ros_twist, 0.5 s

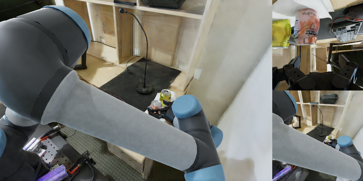R 533 -304 161, 40 84 -36, -90 43 0, 85. Camera 105 -479 649, 62 43 -66, 58 -81 1

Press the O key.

twist: {linear: {x: -0.005, y: 0.000, z: 0.013}, angular: {x: -0.02, y: 0.00, z: 0.02}}
gripper: {position: 0.085}
